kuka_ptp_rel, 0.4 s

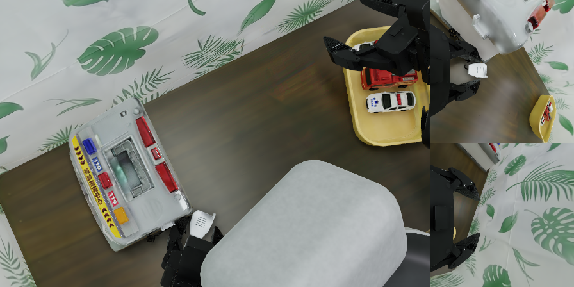R joints 18 -7 -27 -153 18 69 59, 380 -329 242, 79 23 -58, 28 -96 0, 92. L joints 46 20 -21 -133 -24 34 -21, 197 57 18, 48 -48 -73, -76 -65 -7, 51. Camera 155 49 1144, 15 -9 -98, -50 -87 0

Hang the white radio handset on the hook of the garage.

L: PTP_REL {A1 -0.22, A2 0.52, A3 -0.26, A4 -0.04, A5 0.51, A6 0.20, A7 0.43}
L: GRIP(47.5)
